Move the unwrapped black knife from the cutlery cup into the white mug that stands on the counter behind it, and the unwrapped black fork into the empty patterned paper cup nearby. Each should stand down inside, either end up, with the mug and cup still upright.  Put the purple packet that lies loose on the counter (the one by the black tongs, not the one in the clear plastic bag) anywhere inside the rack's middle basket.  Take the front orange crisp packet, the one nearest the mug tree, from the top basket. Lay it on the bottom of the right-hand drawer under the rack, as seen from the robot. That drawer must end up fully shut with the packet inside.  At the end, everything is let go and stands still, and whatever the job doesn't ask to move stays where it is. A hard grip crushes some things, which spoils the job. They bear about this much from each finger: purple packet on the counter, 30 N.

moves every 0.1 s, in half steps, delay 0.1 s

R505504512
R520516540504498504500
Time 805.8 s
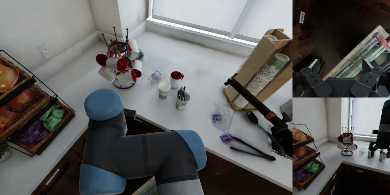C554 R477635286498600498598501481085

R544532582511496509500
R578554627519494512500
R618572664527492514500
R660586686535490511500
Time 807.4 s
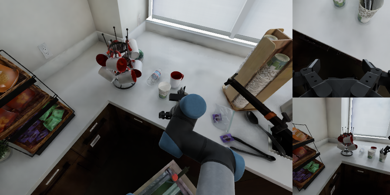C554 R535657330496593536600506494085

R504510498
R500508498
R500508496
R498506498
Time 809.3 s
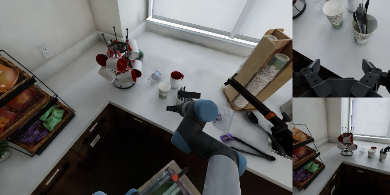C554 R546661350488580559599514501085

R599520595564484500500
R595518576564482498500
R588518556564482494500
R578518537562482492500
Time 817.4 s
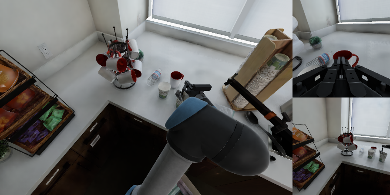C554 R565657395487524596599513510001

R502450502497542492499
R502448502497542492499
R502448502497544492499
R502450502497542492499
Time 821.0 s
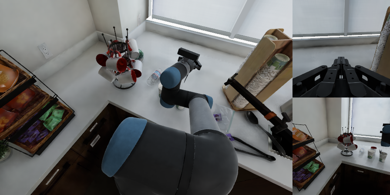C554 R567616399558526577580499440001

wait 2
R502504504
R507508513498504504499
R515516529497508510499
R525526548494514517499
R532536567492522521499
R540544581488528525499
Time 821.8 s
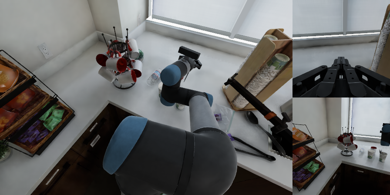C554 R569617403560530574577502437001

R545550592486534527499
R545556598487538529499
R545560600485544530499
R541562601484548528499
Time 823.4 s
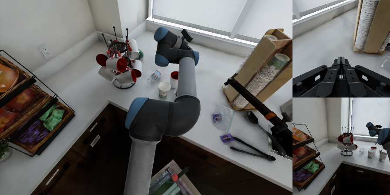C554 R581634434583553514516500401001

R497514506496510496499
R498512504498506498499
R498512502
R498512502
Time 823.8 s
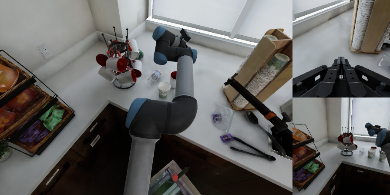C554 R580634434585552510512499401002

R498510502
R498508502
R500504502
R500502500
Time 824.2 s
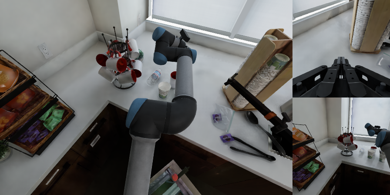C554 R580636435585552509512499401002

hold
hold
hold
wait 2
R500496500
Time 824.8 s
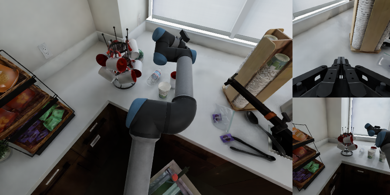C554 R580636435585552509512498401002

R500494500
R500494500
R502494498
R492534501
R470622503
R448708499
R439732494
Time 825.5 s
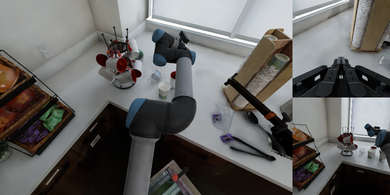C554 R578643435585552510512499401002

R449694491
R465636491
R479584494
R489550495
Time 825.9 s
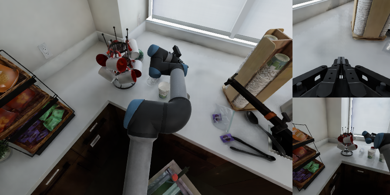C554 R573663434585552510512499401002

R494532499
R496524498
R498518500
R498512500
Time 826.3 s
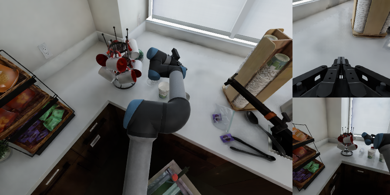C554 R572666434585552510512499401002

R500506500
hold
hold
R500496500
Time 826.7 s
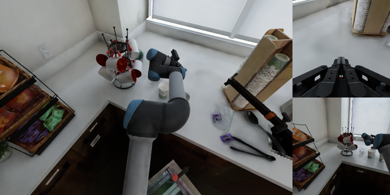C554 R572668434585552509512498401002

R500496500
R500496500
R500496500
R500496500
R500496500
R500496500
R500496500
R500496500500500500514
R500496500500500500514
R500496500500500500514
R500496500500500500514
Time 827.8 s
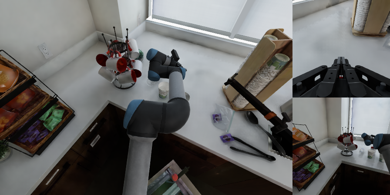C554 R572668434585552509512498401009

R500496500500500500507
R500496500
R500496502
hold
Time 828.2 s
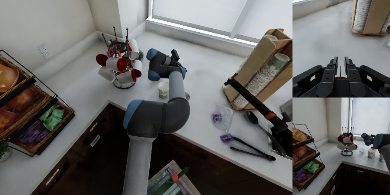C554 R572667434585552509512498401016

hold
hold
hold
hold
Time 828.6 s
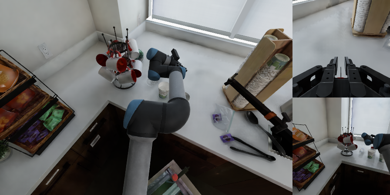C554 R572667434585552509512498401016

R494494499
R488484497
R484472497
R482468498
R486474497
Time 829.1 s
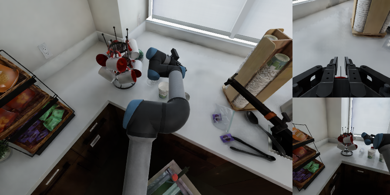C554 R571665434585552509512498401016

R490480499
R494488499
R498492500
R500494500
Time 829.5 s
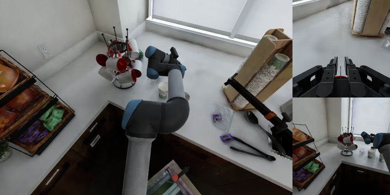C554 R570663434585552509512498401016

R500494500
R500496500
hold
hold
hold
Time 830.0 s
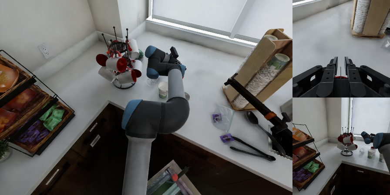C554 R570663434585552509512498401016

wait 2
R498500498
R495496490498494502500
R488490481496490504500
R481486466495484509500
R473480450491478513500
R464476433489470515500
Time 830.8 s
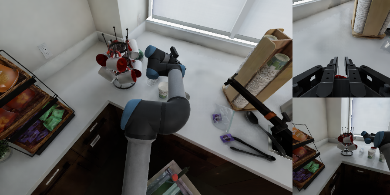C554 R568661431583554512516497401016

R456474414488464517500
R448472396488458517500
R441474379488454517500
R433476364487450515500
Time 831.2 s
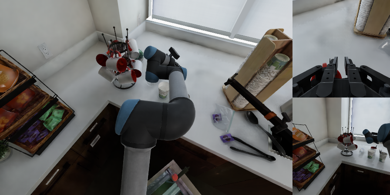C554 R562657421576561522531494405016

R428478350487448513500
R423482340489446511500
R423488336491446509500
R423492340493448507500
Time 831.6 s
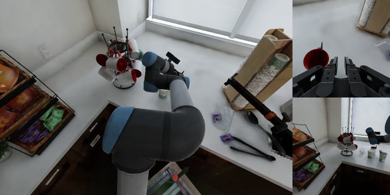C554 R553654403567566534552492415016

R428498348495452507500
R435502363496458504500
R447504384496466502500
R462506413498476500500
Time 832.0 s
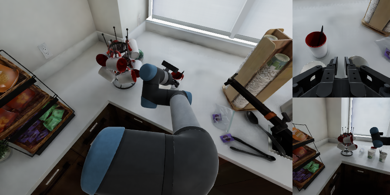C554 R544653386557568545567492426016

R477506444498484500500
R487506467498492500500
R494506482
R499506490
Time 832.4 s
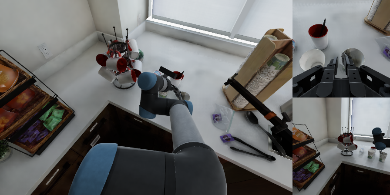C554 R541653380555568548572492431016

R499506494
R502506496
R502506498
R502504498
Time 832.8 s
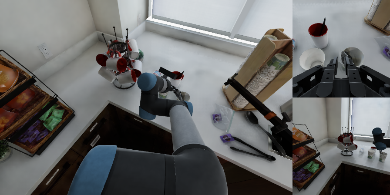C554 R541653379554569548572492431016

hold
hold
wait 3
R510504503498490500500
R520510504498482502500
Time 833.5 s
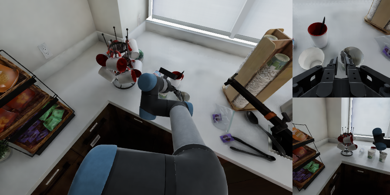C554 R541653379554569548572491431016

R520510504498482502500
R527514506496478502500
R531516505496474502500
R535518505494470503500
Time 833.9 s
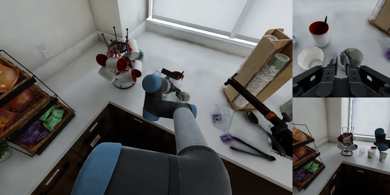C554 R544655379549570552578491437016

R535518505494472503500
R537518505494470503500
R537518505494470503500
R539518504494468503500
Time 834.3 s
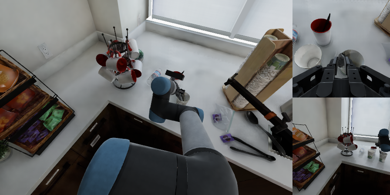C554 R549657380542572555585491448016

R537518505494470503500
R533520507494474501500
R527520510496478500500
R523522512496482500500
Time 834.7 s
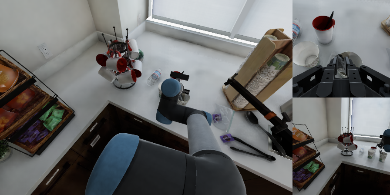C554 R553659381535573558590490458016

R521524512496486500500
R519524512496488502500
R517522512498490502500
R515520513498490502500
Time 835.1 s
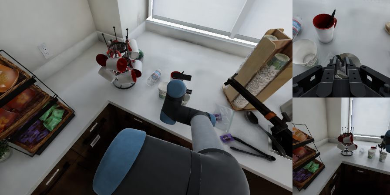C554 R555662382531574559593490464016

R513516511498492500500
R509516511
R507514511
R507514511
